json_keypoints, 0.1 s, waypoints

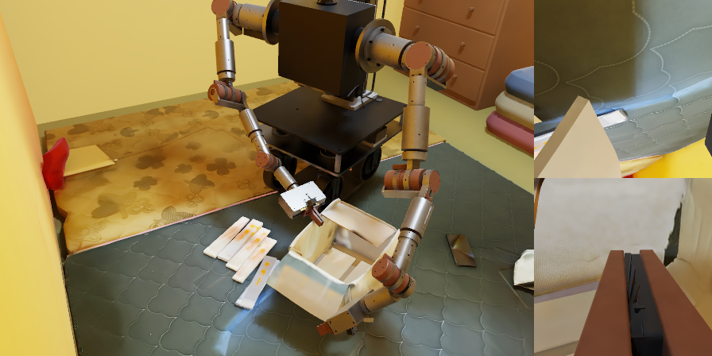R 315 283 221, 23 92 -30, 97 -24 0, 0. L 576 516 133, 21 -58 -79, 97 1 26, 72. Camera 1320 938 1210, -62 -55 -56, -66 75 0
{"right": {"points": [287.5, 172.1, 257.4, 305.3, 285.5, 220.9, 324.7, 280.7, 220.9]}, "left": {"points": [550.1, 585.6, 227.5, 619.9, 516.6, 144.7, 531.2, 515.9, 121.3]}}

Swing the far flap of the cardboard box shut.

{"right": {"points": [287.3, 171.7, 256.9, 306.0, 284.3, 218.4, 325.4, 279.3, 218.3]}, "left": {"points": [558.1, 589.4, 246.0, 630.8, 520.6, 165.4, 541.9, 515.8, 141.9]}}
